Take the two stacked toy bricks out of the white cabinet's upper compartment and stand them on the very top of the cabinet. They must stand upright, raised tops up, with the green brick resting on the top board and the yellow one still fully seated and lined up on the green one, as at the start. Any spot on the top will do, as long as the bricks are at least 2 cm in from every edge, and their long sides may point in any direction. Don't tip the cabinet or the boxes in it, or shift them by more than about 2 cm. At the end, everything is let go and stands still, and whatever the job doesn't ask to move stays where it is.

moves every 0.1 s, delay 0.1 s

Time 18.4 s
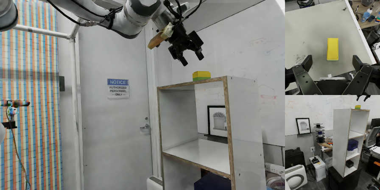C498 R556465390554581522537500407088e415433322

done
